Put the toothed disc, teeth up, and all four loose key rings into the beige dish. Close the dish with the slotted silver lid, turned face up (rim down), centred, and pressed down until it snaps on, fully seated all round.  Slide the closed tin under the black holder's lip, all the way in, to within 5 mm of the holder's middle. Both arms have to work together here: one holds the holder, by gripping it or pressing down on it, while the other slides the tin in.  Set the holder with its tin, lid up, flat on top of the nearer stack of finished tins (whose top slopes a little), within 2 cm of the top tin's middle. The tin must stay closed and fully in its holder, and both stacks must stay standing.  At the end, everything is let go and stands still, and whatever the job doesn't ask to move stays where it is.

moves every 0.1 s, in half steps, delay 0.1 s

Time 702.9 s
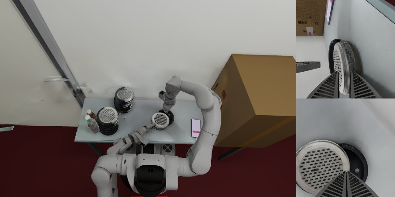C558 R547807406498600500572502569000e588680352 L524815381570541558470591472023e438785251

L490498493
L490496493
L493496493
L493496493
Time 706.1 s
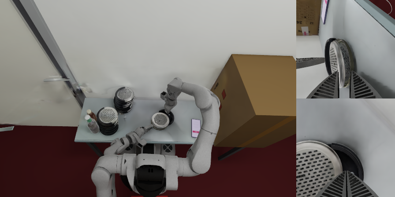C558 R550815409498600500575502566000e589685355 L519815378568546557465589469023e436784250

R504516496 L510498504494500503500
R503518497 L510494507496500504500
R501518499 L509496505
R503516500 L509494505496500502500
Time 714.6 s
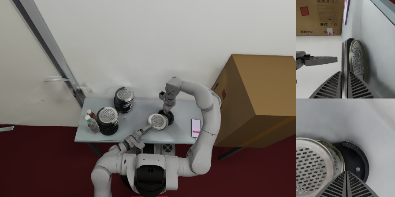C558 R547808404498600499573503568000e588680353 L519808378575518563487598487012e431779244

R496494502 L497492494
R499494501 L497492494
R497494503 L496494496
R497494503503498500500 L497494497
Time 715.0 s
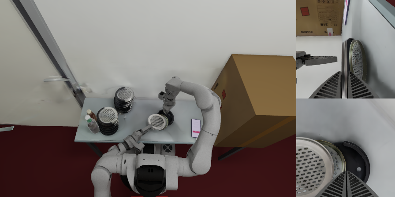C558 R546808404498600499573503568000e587680353 L518808377575518563487598487012e431779243

R497494503 L497494497
R499494504 L497494497
R497494506 L497492497
R496496504 L498492496
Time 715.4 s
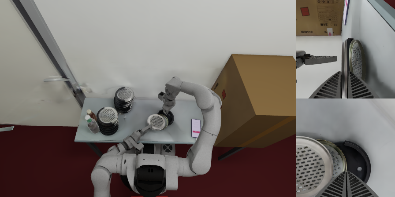C558 R546808403498600499573502569000e588680352 L517808376575518563487598487012e430778243

R496496504500498500500 L498494496
R499496501 L496494496
R500498500e494490497 L496494496
Re494490497 L498492496
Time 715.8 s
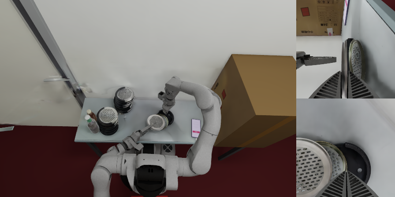C558 R545807404497600499572503569000e587679352 L517808376575518563487598487012e430777242

L500492497
L500494500
L501494501
L501494501
L500496500
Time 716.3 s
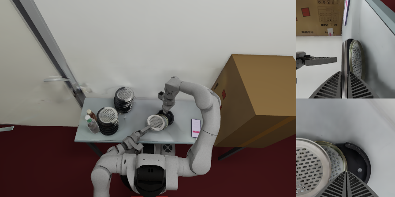C558 R545807404498600499572502569000e586679352 L516808375575518563487598487012e430777242

hold
hold
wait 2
L507500507
L514502511
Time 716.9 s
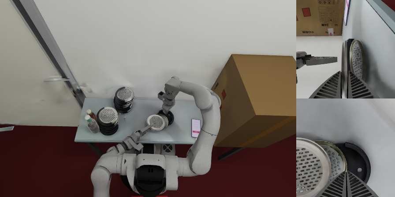C558 R545807404498600499572502569000e586679352 L516807375575517563488598488012e430777242

L519506512
L517510511
L513510512
L512510511
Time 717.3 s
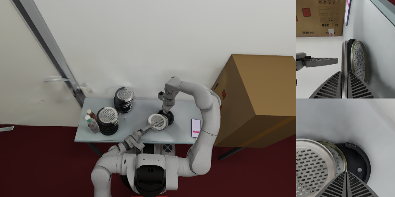C558 R545807404498600499572502569000e586679352 L519807377576517563488599488012e431779244

L513510510
L512508508
L510508510
L509508508
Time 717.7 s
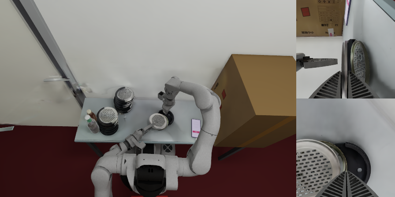C558 R545807404498600499572502569000e586679352 L521808379576517563488599488012e432780245

L510508507
L510508507
L509508505
L507506507
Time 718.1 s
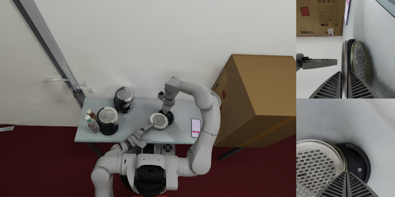C558 R545807404498600499572502569000e586679352 L522808380576517563488599488012e433781246

L507506507
L509506505
L507508504
L507508504
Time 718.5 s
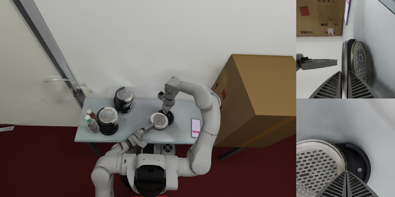C558 R545807404498600499572502569000e586679352 L523808380576517563488599488012e433782247

L509508505
L509506505
L507506507
L507508507
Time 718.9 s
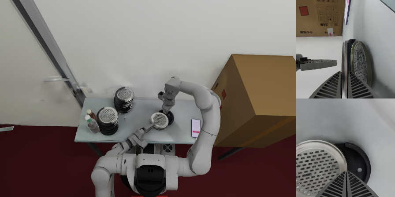C558 R545807404498600499572502569000e586679352 L524809381576517563488599488012e434782248

L507508504
L504506501
L504504501
L503504503
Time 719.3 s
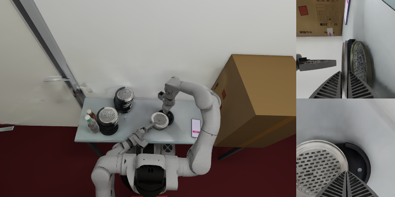C558 R545807404498600499572502569000e586679352 L525809382576517563488599488012e434783248

L501504501
L501504501
hold
hold
hold
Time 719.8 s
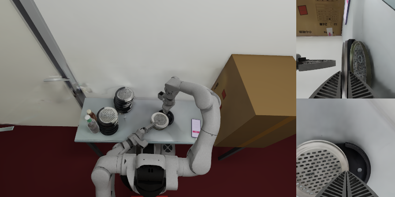C558 R545807404498600499572502569000e586679352 L525810382576517563488598488012e434783248

hold
L500504500
L500506500
L500504500
L503504500
L503504500
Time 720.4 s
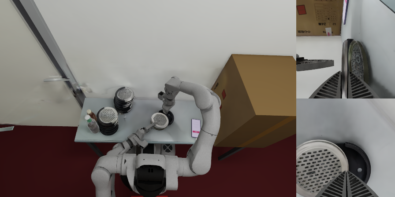C558 R545807404498600499572502569000e586679352 L525811382575518563487598487012e434783248

L500502500
L500502500501500499505
L499504499
L499504499
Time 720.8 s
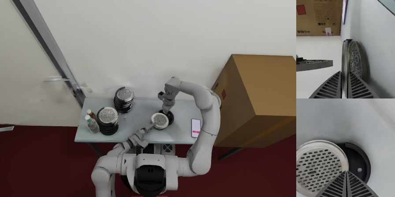C558 R545807404498600499572502569000e586679352 L525812382575517563488598488012e434783249

L499504499
L497506497
L497508497
L497506497
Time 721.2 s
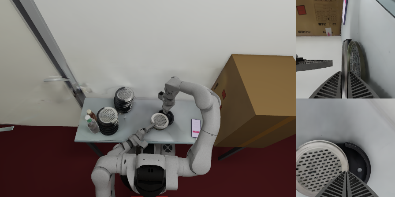C558 R545807404498600499572502569000e586679352 L525813382576517563488599488012e434783249

L499506499
L499506499
L499506499
L499506499
L499504499
L499504499
L499504499
L499504499
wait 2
L499500501490500510514
L500500503481500520513
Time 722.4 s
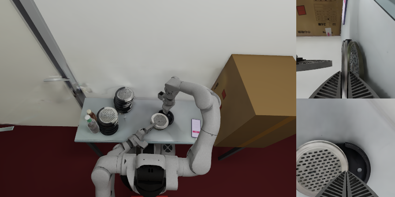C558 R545807404498600499572502569000e586679352 L525814381575519563486598486014e434783249

L503484503481502523508
L506488503481502523500
L509486503492502512500
L506484505
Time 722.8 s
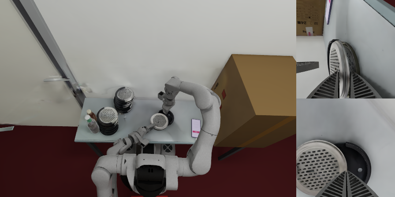C558 R545807404498600499572502569000e586679352 L524817381570541558470591472022e437785251

L500486500
L496486496
L493488493
L493486493
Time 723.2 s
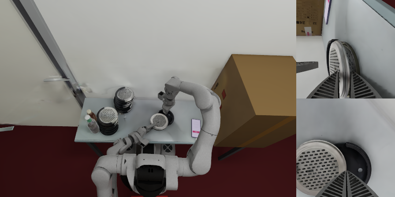C558 R545807404498600499572502569000e586679352 L524817381570542558469591472023e437785251

L496486493
L496486493
L496486493
L497486494
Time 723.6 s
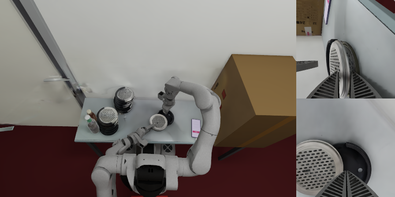C558 R545807404498600499572502569000e586679352 L522817379570542558469591472023e436784249

L498486496
L498486496
L498486496
L498486496
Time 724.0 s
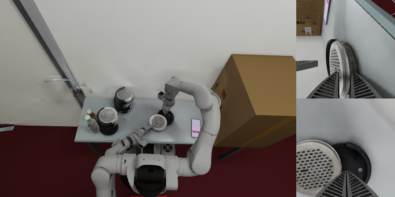C558 R545807404498600499572502569000e586679352 L521817378570542558469591472023e436783248

L497486497
L497486497
L498486496
L498486496
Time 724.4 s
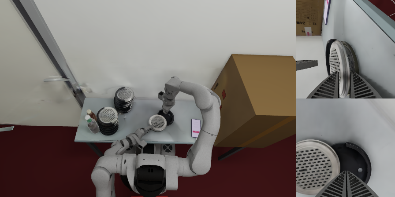C558 R545807404498600499572502569000e586679352 L520817377570542558469591472023e435782247

L500486497
L500486497501500499477
L498486496501500499477
L499486499503500497484
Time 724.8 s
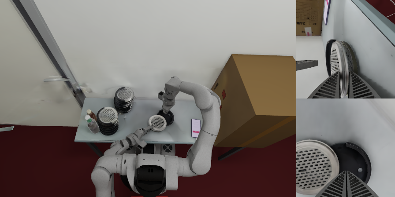C558 R545807404498600499572502569000e586679352 L519817377570542558469591472017e435782246

L499488501503500497484
L500490500501500499484
L500490500
L501490501
